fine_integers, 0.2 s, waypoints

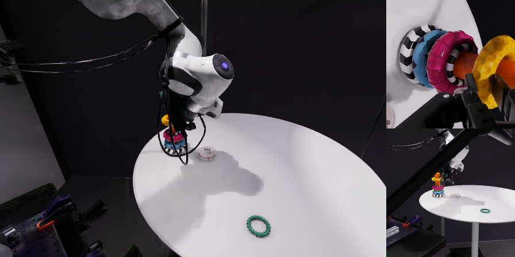R 618 61 155, 12 68 -72, 13 71 69, 23. Camera 180 -472 501, 61 63 -48, 71 -70 -1
61753,6138,15472,2609,28489,11525,2304

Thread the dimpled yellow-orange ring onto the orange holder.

62015,6154,12745,2589,28408,11562,34
